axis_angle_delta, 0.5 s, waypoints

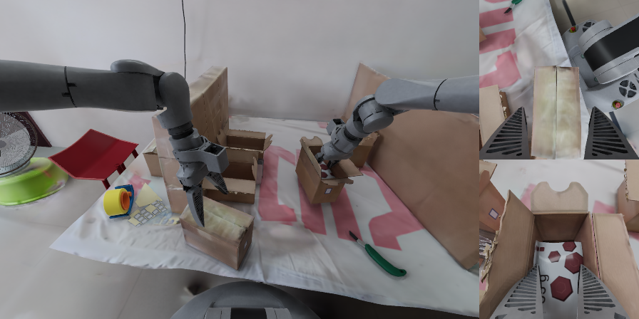R 676 -315 147, 42 5 -91, 9 -100 -1, 72. L 408 101 209, -11 -23 -97, -90 44 0, 119. Base. Camera 45 26 669, 79 0 -62, 1 -100 1

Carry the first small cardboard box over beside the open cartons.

right position: 1.8 -0.7 -0.9; rotation: -0.04 -0.03 -1.00 5.4; gripper: 10.0
left gripper: 11.9
